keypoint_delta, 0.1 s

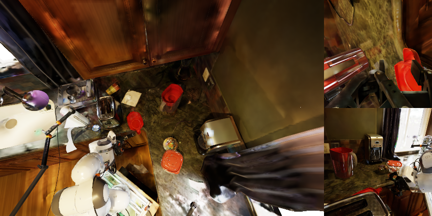R -238 1233 304, 74 52 42, -58 82 1, 42. Camera 1324, 0 91 41, 100 0 0

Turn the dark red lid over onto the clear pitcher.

R491547485493460529518464524
